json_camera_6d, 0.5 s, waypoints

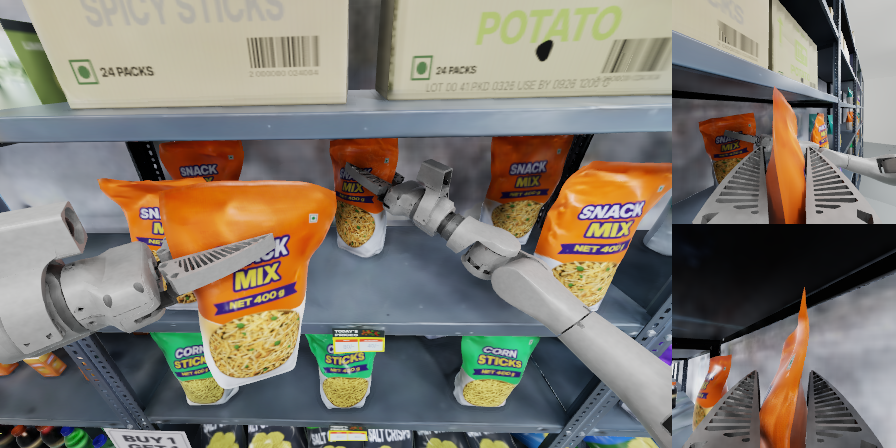R 59 -141 655, -67 -57 47, 70 -31 64, 64. L -105 11 345, 84 -34 42, 54 41 -74, 54. Base. Camera 420, -2 -87 -50
{"right": {"position": [0.059, -0.141, 0.655], "rotation": [0.224, -0.759, -0.611, 0.704, -0.308, 0.640], "gripper": 0.064}, "left": {"position": [-0.105, 0.011, 0.345], "rotation": [-0.079, -0.845, -0.529, 0.537, 0.411, -0.737], "gripper": 0.054}, "base": [0.000, 0.000, 0.000]}

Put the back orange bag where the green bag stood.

{"right": {"position": [0.059, -0.139, 0.656], "rotation": [0.223, -0.765, -0.604, 0.702, -0.303, 0.644], "gripper": 0.084}, "left": {"position": [-0.105, 0.011, 0.346], "rotation": [-0.078, -0.841, -0.535, 0.544, 0.414, -0.730], "gripper": 0.047}, "base": [-0.001, 0.001, -0.001]}
